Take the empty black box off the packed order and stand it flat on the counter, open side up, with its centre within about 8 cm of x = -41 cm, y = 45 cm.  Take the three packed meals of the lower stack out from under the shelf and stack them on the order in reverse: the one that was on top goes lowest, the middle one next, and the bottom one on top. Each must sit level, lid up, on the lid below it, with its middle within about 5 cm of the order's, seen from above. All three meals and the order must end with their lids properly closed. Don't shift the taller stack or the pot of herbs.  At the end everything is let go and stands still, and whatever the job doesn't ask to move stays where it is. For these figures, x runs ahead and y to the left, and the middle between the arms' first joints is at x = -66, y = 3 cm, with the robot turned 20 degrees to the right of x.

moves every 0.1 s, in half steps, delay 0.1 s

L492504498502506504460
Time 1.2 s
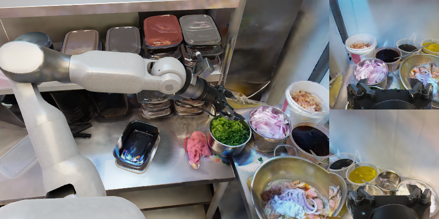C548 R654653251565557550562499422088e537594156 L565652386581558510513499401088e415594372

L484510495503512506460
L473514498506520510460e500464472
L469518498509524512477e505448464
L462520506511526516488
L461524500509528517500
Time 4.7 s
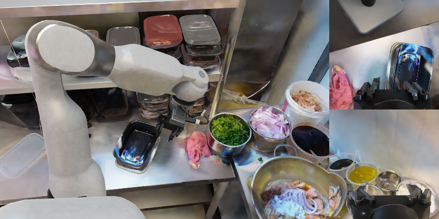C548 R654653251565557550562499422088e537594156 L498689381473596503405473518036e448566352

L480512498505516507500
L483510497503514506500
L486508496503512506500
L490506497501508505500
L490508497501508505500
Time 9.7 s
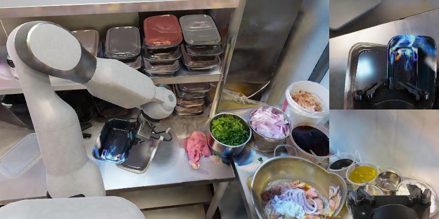C548 R654653251565557550562499422088e537594156 L464704385462592508410461516007e438568354

L453510493499488502494
L457522494498486499494
L448534497499482497494
L439538494498480499494
L464524495500488500494
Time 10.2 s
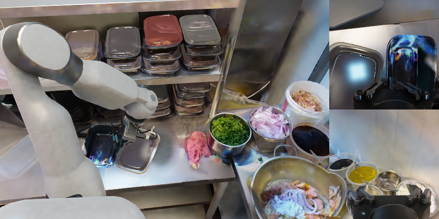C548 R654653251565557550562499422088e537594156 L450710384461592503408461503007e432569354

L477524496500490500494
L481530496499490497494
L480532495498490499494
L483526497498490499494
L487522499500492500494
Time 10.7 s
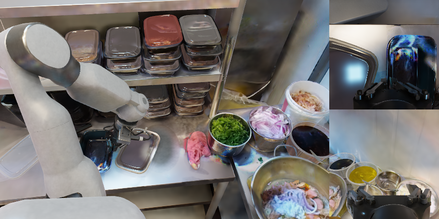C548 R654653251565557550562499422088e537594156 L446715383462592499408462496007e431571357

L490514501
L494514499
L497516498498498499494
L497516498
L497516501500496500494
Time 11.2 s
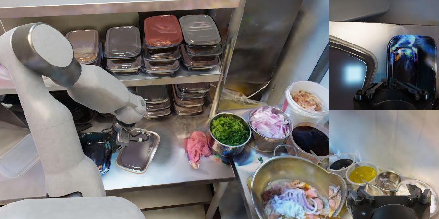C548 R654653251565557550562499422088e537594156 L444719383462593498408462493007e431573359

L496516500
L498510496500498500517
L499504497500500500517
L501504498498500499514
hold
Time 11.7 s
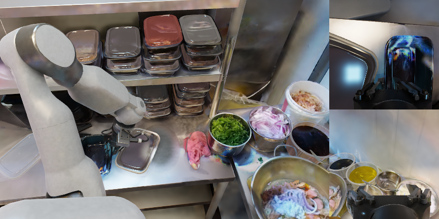C548 R654653251565557550562499422088e537594156 L444721384462593498408462491020e431574361

hold
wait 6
L504488500
L509474501
L519458507502502501500
L526448511
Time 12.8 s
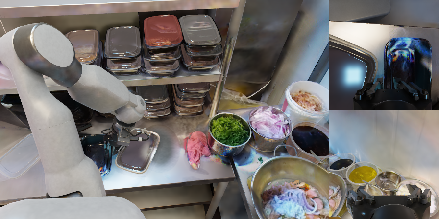C548 R654653251565557550562499422088e537594156 L445717383462592496408461492022e433573359

L536448521503508506517
L543450530503514511517
L553460536501520514512
L556466542502522520500
L538480529502514513500
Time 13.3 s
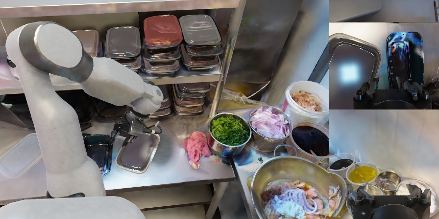C548 R654653251565557550562499422088e537594156 L455706389451587502413451503039e441571358

L540484530502516513500
L548478537502522520500
L541484529504516514500e579496491
L541486529505516512500e589494483
L548480537507522520500
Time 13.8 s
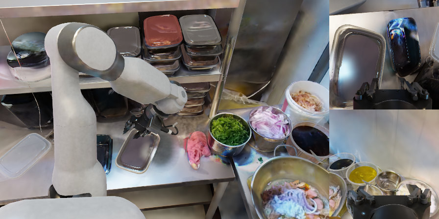C548 R654653251565557550562499422088e537594156 L464702397442581511421441514039e459572360

L539486528505516515500
L540488526504516514500
L549482536505522519500e595512472
L542486527506516513500e582506467
L541486529508516514500
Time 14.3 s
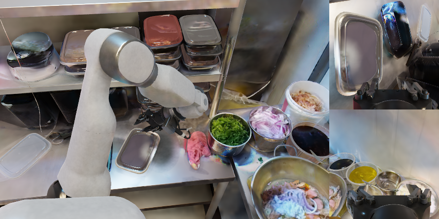C548 R654653251565557550562499422088e537594156 L474699404434572524432430523039e476574356

L548484537508522518500
L542488527506516513500
L541488524508516514500e558518476
L551482535509522519500e567524472
L541488524506516513500
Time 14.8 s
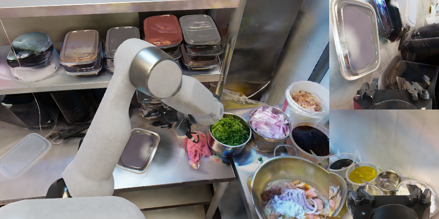C548 R654653251565557550562499422088e537594156 L484695411430560538446420527039e491578352

L540490526507516511500
L550482537513522517500
L542490523509516512500
L541490522507516511500
L546484532511520513500
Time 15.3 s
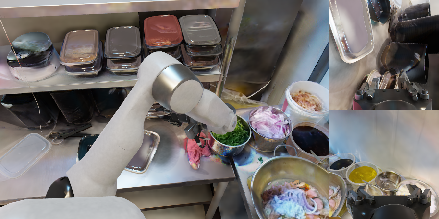C548 R654653251565557550562499422088e537594156 L495691420430547554462412528039e503585348

L542490523510516511500
L534492517508512510500
L530490520508512510500
L529492517508512507500
L525494512506510506500
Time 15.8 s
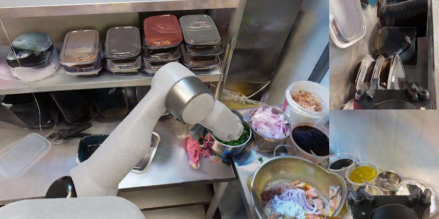C548 R654653251565557550562499422088e537594156 L503689425434536566473407525039e509589345

L519494507504506505500
L516496505503506502500
L517496507503506502500
L516496505503506502500
L518496506505506503500
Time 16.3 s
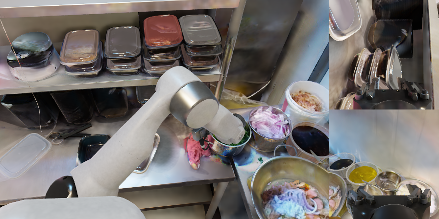C548 R654653251565557550562499422088e537594156 L506688427436533570477405523039e511591345

L517494507504506505500
L511496504
L507498500
L505498499
L504498498
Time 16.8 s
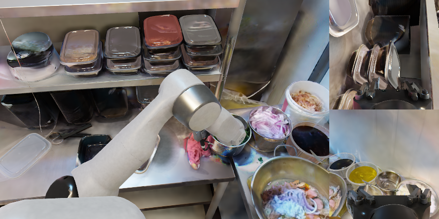C548 R654653251565557550562499422088e537594156 L508688429437530572480405522039e512592344

L504498498
L504498498
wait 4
L489504510
L482506519
L468510530
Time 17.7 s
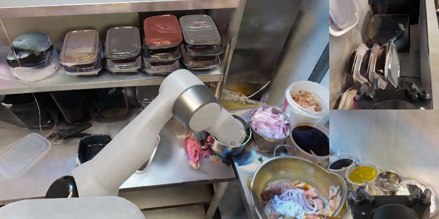C548 R654653251565557550562499422088e537594156 L508688429438530573480404522039e512592345

L461512535
L459512534
L466512531
L475510523
L481508517
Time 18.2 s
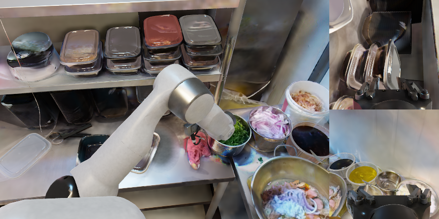C548 R654653251565557550562499422088e537594156 L500690437438530573480404522039e509593350

L489504510501500498461
L493502505501500498461
L494500503500500500473
L496498502500500500491
L496500502500500500491
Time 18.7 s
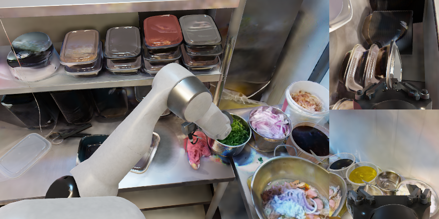C548 R654653251565557550562499422088e537594156 L500691438438530573480405522010e509594351

L496500502500500500491
L500490500507498504491
L503482495511498509491
L512474491517502515491
L513466489520502517492
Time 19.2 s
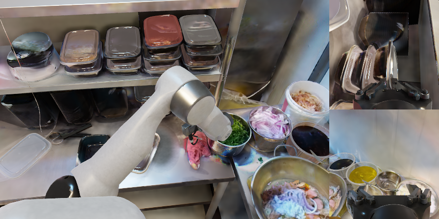C548 R654653251565557550562499422088e537594156 L500688437436521574485402515008e512596349

L512470491518502517493
L512474495515502514493
L508482498509500508494e523516476
L504490500e515508483
L504492505
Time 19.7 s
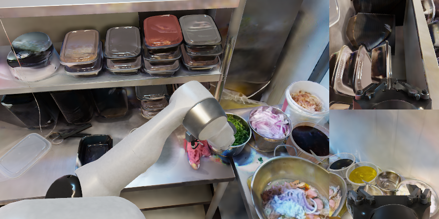C548 R654653251565557550562499422088e537594156 L501684435435509575493400506007e518601344

L502494504
L503494502
L502494501
L502494501
L502496501
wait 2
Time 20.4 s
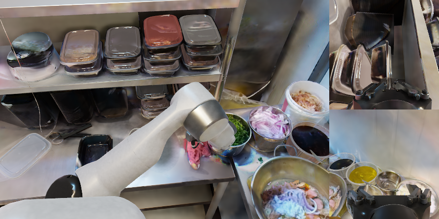C548 R654653251565557550562499422088e537594156 L501683436435508576494400505007e518600343

hold
L498490480498502499494
L496482463496504495494
L494478443492504493494
L493476433489506491494
L494480443491506492494
L490482441492506493494
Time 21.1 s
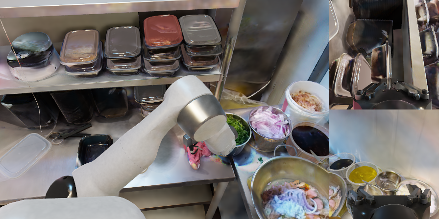C548 R654653251565557550562499422088e537594156 L500677424439515578490401511007e513588336

L486484434491506492494e452442483
L487484432491508492494e446440489
L481490433491508492494
L476494430490508494494
L477496433491508495494
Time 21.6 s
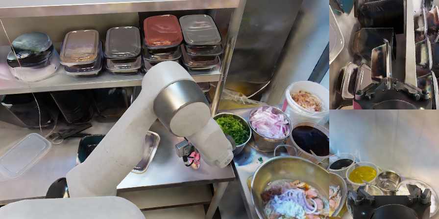C548 R654653251565557550562499422088e537594156 L496674409444523580486403518007e503576331

L474502434492510493494
L470508432491512495494e453468498
L468508435493512496494e455472506
L467516437491512495494
L466518436490512497494
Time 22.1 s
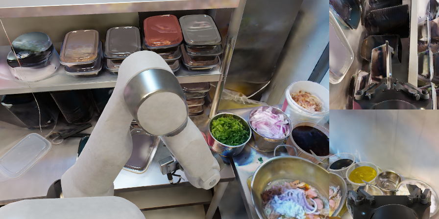C548 R654653251565557550562499422088e537594156 L489674393453530583483405525006e494568327

L465520438490512497494
L467524441490514497494e477490507
L465528440490514497494e482494515
L472524453490510497494
L479530460492510498494
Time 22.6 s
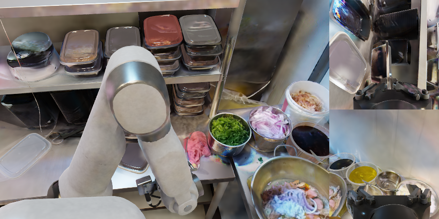C548 R654653251565557550562499422088e537594156 L480680378463538585484407534006e491566327

L484540460495508497494
L491548464497506501494e559540518
L503550472e567550528
L507556472
L508556470
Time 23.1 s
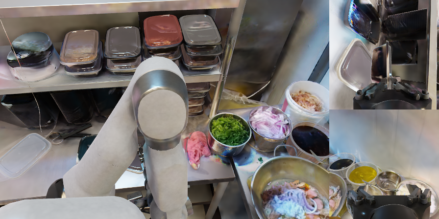C548 R654653251565557550562499422088e537594156 L479689372467538586484408535007e500573329

L507544476493500500494
L507540481494500499493e529536526
L506538482e529540529
L504538481
L505530484
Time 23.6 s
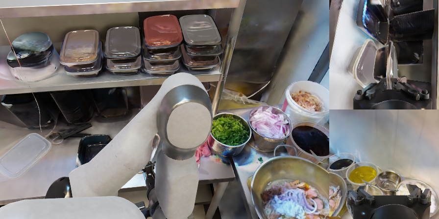C548 R654653251565557550562499422088e537594156 L480698368467539586484408535008e511583331

L504524489
L504524489
L504524489e511522516
L503524488e512524519
L503526488
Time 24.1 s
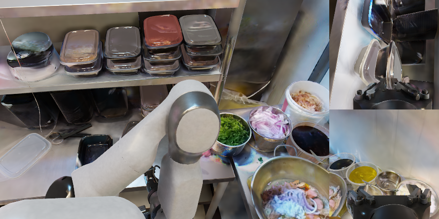C548 R654653251565557550562499422088e537594156 L481701367467538586484408535009e515588331

L502520489
L502514492496500500524
L502512492496500500524
L501508494498500499519
L500506496498500499506
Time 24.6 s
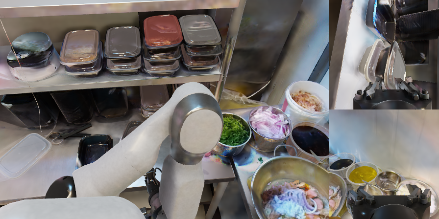C548 R654653251565557550562499422088e537594156 L481703366467539586484408536031e516590332

L500504496
L499504497
hold
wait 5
L506494490496500500500
L513490482494498499500
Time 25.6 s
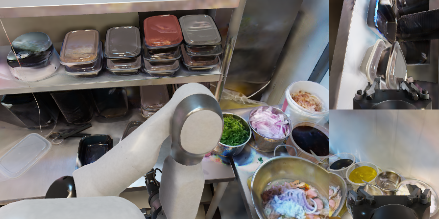C548 R654653251565557550562499422088e537594156 L481704365467541585484409538032e515589333

L532488493493496496509
L548488505491496495509
L554488527495492497506
L553490547498492496500e470472508
L541492545499492497500e479478497
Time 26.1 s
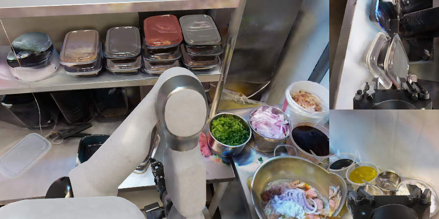C548 R654653251565557550562499422088e537594156 L490702367464547581481412543040e508583338

L532490551503492499500
L530494564503492499500
L528496567503492499500
L522496569504494500500e497500505
L521496570504494500500e503502499
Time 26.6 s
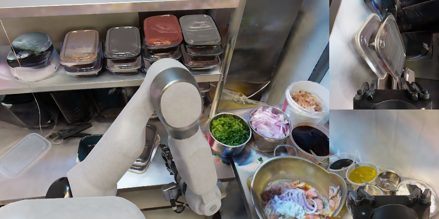C548 R654653251565557550562499422088e537594156 L498700381460546579478411541040e504581341

L519492571505494503500
L520494572505494503500
L517498575506494501500
L516498572506494501500
L514498571505494503500e514518508
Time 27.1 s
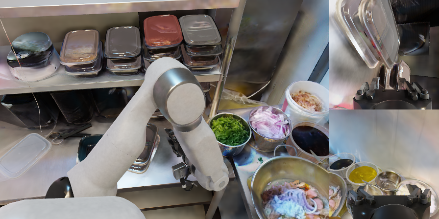C548 R654653251565557550562499422088e537594156 L503699400455542579478409536040e505584344

L515498574505494503500e515520506
L515494574507494504500
L514496566505494503500
L511498557505496503500
L509496547
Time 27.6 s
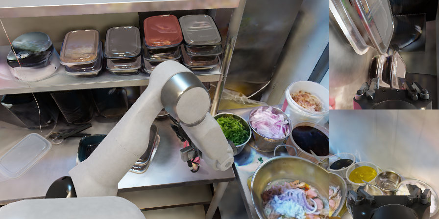C548 R654653251565557550562499422088e537594156 L507699415451538578479408532040e507588347

L506498538503498502500
L504498528e511510497
L503498523e512508495
L504494521503498502500
L505496519
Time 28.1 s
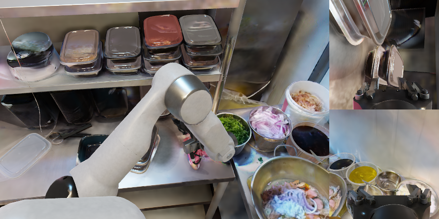C548 R654653251565557550562499422088e537594156 L508699423449537578479407530040e508591349

L504498516
L503498518
L503498518
L501498514502498501500
L499498509
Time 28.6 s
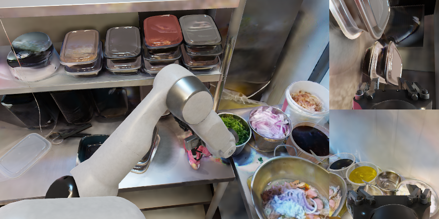C548 R654653251565557550562499422088e537594156 L509699426448536578479407529040e509593350

L498498503
L499498502
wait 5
L495502509
L489506519
L482510527501502503500
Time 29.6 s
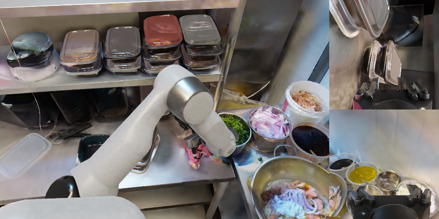C548 R654653251565557550562499422088e537594156 L509699428448535578479406528040e509594350

L477512531
L475514531
L475514531
L481512528
L484512523
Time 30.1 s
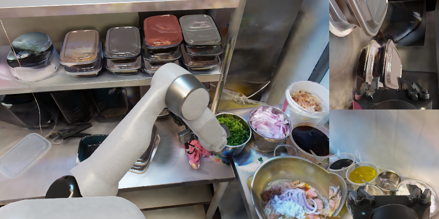C548 R654653251565557550562499422088e537594156 L503702436448534578481406528040e507596355

L490508517
L493506512
L496504507500502500460
L498502503500500500460
L497500501501500498472
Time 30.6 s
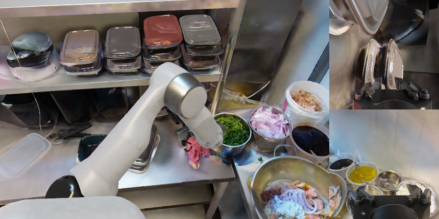C548 R654653251565557550562499422088e537594156 L501703439448534579481406528019e507597357

L499500502501500498491
L500500500500500500491
L500500500500500500491
L501488498507500504491
L500478496514500508491
L502468492518502513491
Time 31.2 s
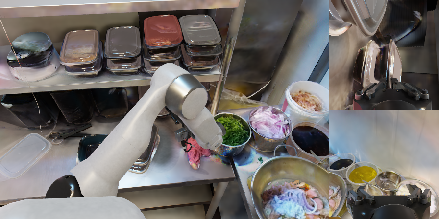C548 R654653251565557550562499422088e537594156 L501702439447530579483405525009e508598356

L503462490523502516492e549524457
L505466491521500515493e546526457
L506470494518502513493
L504478500510502506494
L502490501
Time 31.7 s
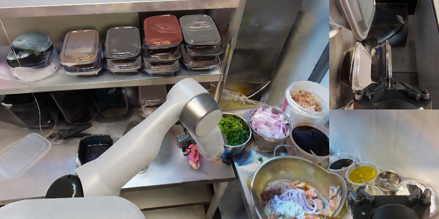C548 R654653251565557550562499422088e537594156 L501694437445512583494401510007e516603349

L502494501
L502494501
L502496501
L502496501
L502496501
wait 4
L497490482501502498494
L493482461498506496494
L489476443495508497494
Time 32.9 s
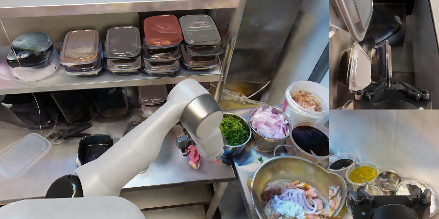C548 R654653251565557550562499422088e537594156 L500692433447511584493401509006e516600346

L487474435493508496494
L489478443493508496494
L488478442493508496494
L486476436493508496494
L486476434492508498494
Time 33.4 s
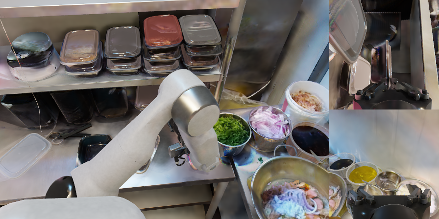C548 R654653251565557550562499422088e537594156 L497686420453516587491401513006e511588340

L485474435492508498494
L483474434493508496494e452448483
L482474436493508496494e450450487
L478478434490506497494
L477476433490506497494
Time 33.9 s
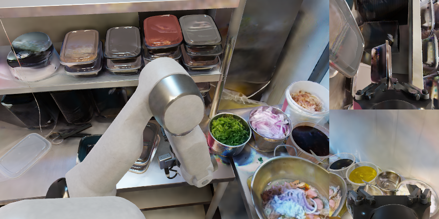C548 R654653251565557550562499422088e537594156 L493679404459522588489403520006e501575333

L481474438492506498494
L478476438493506496494
L475476436490506497494
L474476438490506497494e431460480
L476480437489506496494
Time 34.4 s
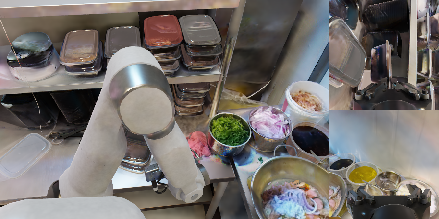C548 R654653251565557550562499422088e537594156 L486673389463530588487405527006e488565326

L474488434487506495494
L480492451490506497494
L488504461492504498494
L489518459490502497494
L498534464495502497494
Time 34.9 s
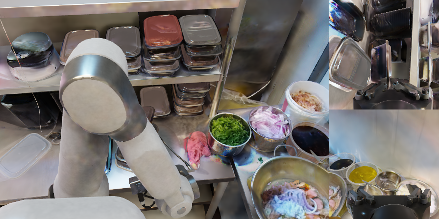C548 R654653251565557550562499422088e537594156 L481671376466538586485408535006e477559322

L506544471
L509552473
L511556474e576540521
L509544477495502501494e551532535
L505542480493502500494
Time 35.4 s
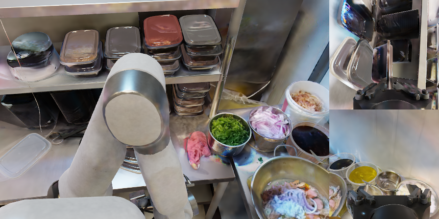C548 R654653251565557550562499422088e537594156 L482680370467537587485407534007e491565321

L506538482494500499493
L507536483
L506532485e530526524
L503526488e522524529
L503526488
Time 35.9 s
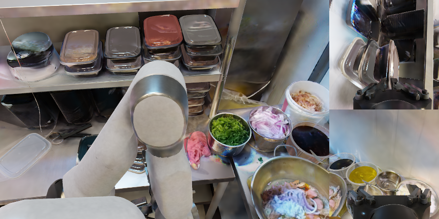C548 R654653251565557550562499422088e537594156 L482686368467538587485407535008e499571324

L504524489
L504524489
L504526489
L503522490e515516518
L502516492496502500524e508512518
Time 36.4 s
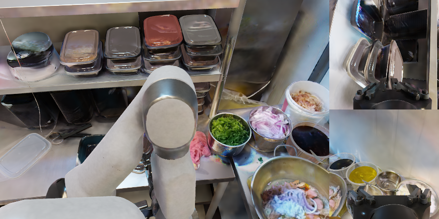C548 R654653251565557550562499422088e537594156 L483689367467538587485407535009e503574326

L502512492496500500524
L501508494496500500519
L501506494497500498506
L500506496
L499504497
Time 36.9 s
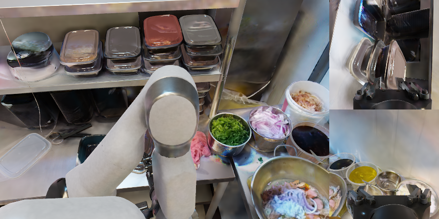C548 R654653251565557550562499422088e537594156 L483691366468539586485408536032e504575328

hold
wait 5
L508496491497500501500
L516492481494500499500
L537492492490498497510
L549494503489496496510
